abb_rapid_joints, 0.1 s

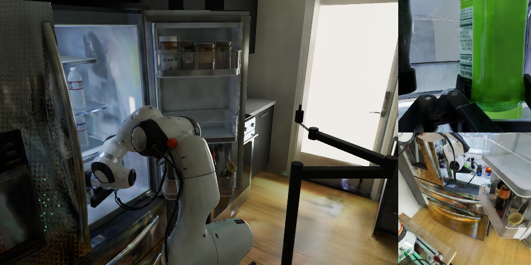R joints -23 24 25 -109 136 147 -156, 774 69 163, 88 43 -21, -43 90 3, 59. Camera -406 456 789, 65 -68 -34, -72 -69 0
MoveAbsJ [-22.6,24.3,25.1,-109.3,135.7,147.2,-155.7], vmax, fine, tool0;
g_MoveTo 59.1;

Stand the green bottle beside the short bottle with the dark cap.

MoveAbsJ [-19.1,27.2,23.5,-105.7,138.8,149.9,-159.1], vmax, fine, tool0;
g_MoveTo 19.4;
